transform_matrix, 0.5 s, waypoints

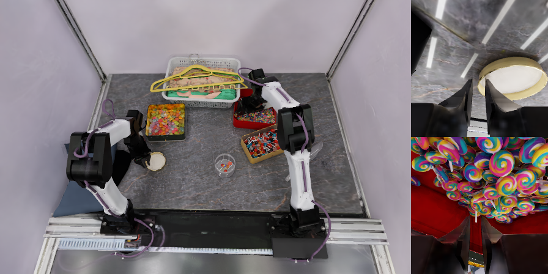R 494 -119 36, 21 21 -95, -92 -29 -26, 12. L 250 281 19, 0 0 -100, 45 -89 -1, 15. Camera -182 -24 989, 50 5 -87, 3 -100 -4
right matrix: 0.336 -0.919 0.207 0.494 -0.932 -0.293 0.214 -0.119 -0.136 -0.264 -0.955 0.036; gripper: 0.012
left matrix: 0.893 0.449 -0.004 0.250 0.449 -0.893 0.004 0.281 -0.002 -0.006 -1.000 0.019; gripper: 0.015

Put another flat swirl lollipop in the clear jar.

right matrix: 0.335 -0.920 0.203 0.494 -0.932 -0.293 0.213 -0.120 -0.136 -0.261 -0.956 0.036; gripper: 0.000
left matrix: 0.893 0.449 -0.004 0.250 0.449 -0.893 0.004 0.281 -0.002 -0.005 -1.000 0.019
